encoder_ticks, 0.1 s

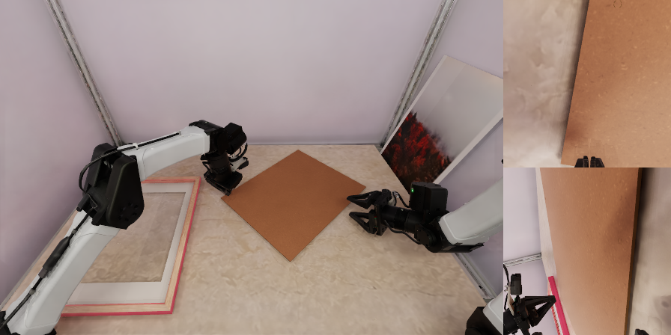R joints 0 103 25 48 -40 71, 364 -294 48, 66 64 -40, -31 -25 -92, 52. L joints -36 148 137 -69 -1 0, 438 84 37, 15 -9 -98, -58 -81 -1, 0. Camera -86 3 579, 77 0 -64, 0 -100 0
2050,3219,2330,2592,1595,2854,52,1637,3736,3612,1265,2039,2044,0

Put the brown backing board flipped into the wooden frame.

2052,3257,2321,2673,1571,2867,52,1637,3738,3608,1267,2038,2042,0
